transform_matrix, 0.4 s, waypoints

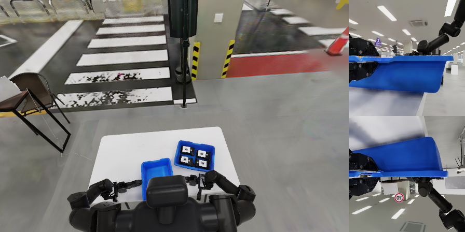R 324 -45 80, 20 98 -2, 4 1 100, 11. L 313 211 81, 21 -98 -1, -4 0 -100, 11. Camera -94 -43 1268, 66 -2 -75, -6 -100 -2
right matrix: -0.979 0.041 0.199 0.324 0.200 0.014 0.980 -0.045 0.038 0.999 -0.021 0.080; gripper: 0.011
left matrix: -0.977 -0.040 0.208 0.313 -0.208 -0.002 -0.978 0.211 0.039 -0.999 -0.007 0.081; gripper: 0.011

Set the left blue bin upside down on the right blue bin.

right matrix: -0.875 0.470 0.120 0.319 0.177 0.079 0.981 -0.038 0.451 0.879 -0.152 0.152; gripper: 0.000
left matrix: -0.853 -0.469 0.228 0.297 -0.223 -0.067 -0.972 0.216 0.471 -0.881 -0.048 0.144; gripper: 0.000
